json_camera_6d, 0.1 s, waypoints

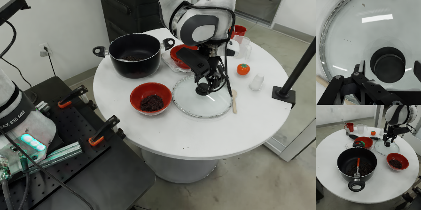R 179 -73 746, 2 67 74, -51 -63 59, 75. Camera 573, -4 -66 -75
{"arm": {"position": [0.179, -0.073, 0.746], "rotation": [-0.857, 0.390, -0.335, -0.514, -0.627, 0.586], "gripper": 0.075}}

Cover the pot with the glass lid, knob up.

{"arm": {"position": [0.184, -0.073, 0.749], "rotation": [-0.858, 0.406, -0.316, -0.513, -0.632, 0.580], "gripper": 0.074}}
